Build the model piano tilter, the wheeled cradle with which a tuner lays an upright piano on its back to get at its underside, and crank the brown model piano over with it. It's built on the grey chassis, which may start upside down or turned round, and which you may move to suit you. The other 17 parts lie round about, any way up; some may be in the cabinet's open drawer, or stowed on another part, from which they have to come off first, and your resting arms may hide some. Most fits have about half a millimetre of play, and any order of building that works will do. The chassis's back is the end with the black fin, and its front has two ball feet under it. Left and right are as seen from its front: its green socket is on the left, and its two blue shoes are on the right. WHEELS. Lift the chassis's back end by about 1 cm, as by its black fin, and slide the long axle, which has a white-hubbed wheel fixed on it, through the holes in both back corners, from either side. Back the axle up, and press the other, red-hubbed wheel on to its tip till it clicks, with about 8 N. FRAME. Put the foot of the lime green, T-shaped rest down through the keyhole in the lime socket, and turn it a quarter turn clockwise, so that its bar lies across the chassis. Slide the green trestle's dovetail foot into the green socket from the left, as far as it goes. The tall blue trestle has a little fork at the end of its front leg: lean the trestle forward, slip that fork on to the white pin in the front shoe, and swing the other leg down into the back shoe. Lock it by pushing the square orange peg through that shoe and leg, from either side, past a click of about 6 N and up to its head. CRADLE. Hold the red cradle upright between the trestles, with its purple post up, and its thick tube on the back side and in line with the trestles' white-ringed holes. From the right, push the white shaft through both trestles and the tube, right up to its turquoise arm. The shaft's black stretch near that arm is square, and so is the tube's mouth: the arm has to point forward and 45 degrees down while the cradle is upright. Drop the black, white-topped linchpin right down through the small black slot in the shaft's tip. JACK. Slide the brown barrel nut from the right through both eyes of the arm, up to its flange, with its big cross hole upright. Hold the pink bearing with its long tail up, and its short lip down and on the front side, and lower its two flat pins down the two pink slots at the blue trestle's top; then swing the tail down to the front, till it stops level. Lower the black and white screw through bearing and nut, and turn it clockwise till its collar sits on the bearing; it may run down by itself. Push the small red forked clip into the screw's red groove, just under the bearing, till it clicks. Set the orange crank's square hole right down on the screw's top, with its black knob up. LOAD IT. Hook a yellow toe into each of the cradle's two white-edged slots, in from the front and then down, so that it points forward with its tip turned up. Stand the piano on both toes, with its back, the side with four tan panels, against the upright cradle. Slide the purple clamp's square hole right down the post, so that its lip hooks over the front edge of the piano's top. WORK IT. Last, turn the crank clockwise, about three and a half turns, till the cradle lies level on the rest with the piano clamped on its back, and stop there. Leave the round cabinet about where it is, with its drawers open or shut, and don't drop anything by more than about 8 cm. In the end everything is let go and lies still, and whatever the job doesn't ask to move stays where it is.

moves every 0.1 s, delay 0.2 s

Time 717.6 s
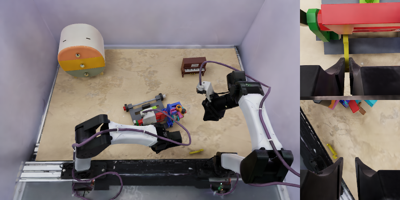C561 R558698338443582512546520586022 L498729335478572566594496535008

hold
hold
hold
L499500500499500500493
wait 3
L500501498
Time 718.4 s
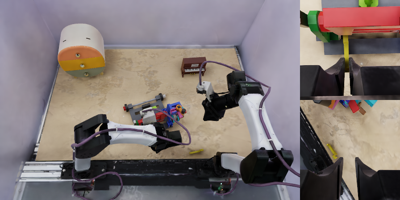C561 R558698338443582512546520586022 L498729335478572566594496535008

L500501498
L500501499
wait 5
L500501499
L499501499498499499493
hold
hold
L501501500
L500501501
L500501503
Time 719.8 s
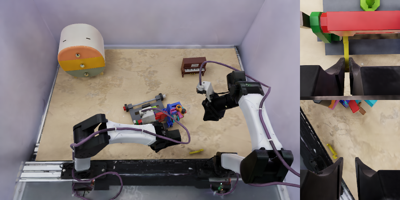C561 R558698338443582512546520586022 L497729335478572565593496536007

L499500505
L499500504
L499500503
L498500503
